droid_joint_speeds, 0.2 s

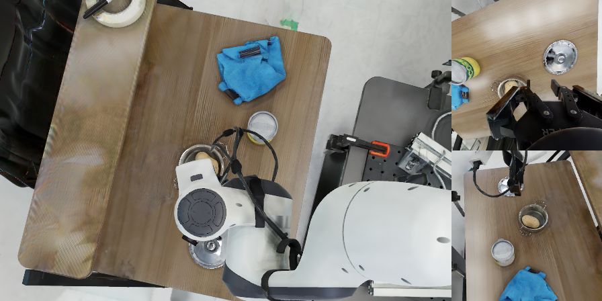R joints 13 38 -2 -115 -2 153 25, 591 112 86, 1 -3 -100, 19 98 -2, 46. Camera 551 118 1175, 4 -12 -99, -95 -30 0

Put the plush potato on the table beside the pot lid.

[-0.23, 0.16, -0.11, 0.27, 0.19, -0.13, 0.18, 0.46]
